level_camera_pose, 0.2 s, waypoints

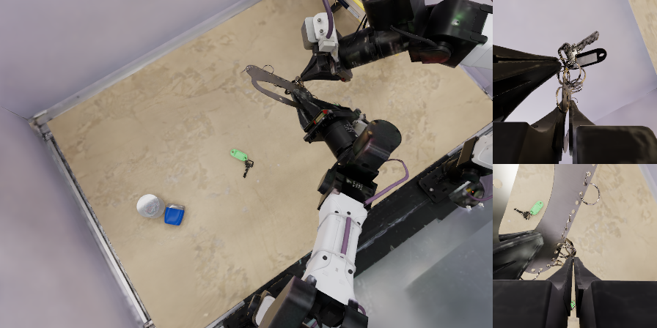R 120 557 326, -82 57 -2, -12 -15 98, 2. L 107 557 281, -40 22 89, -44 81 -40, 5. Camera 809, 0 97 24, 100 0 0
R530639331418557498488485598002 L527639320460522589456581460005

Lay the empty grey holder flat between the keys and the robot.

R530639331421561498478474594000 L528639321453520586461583459000
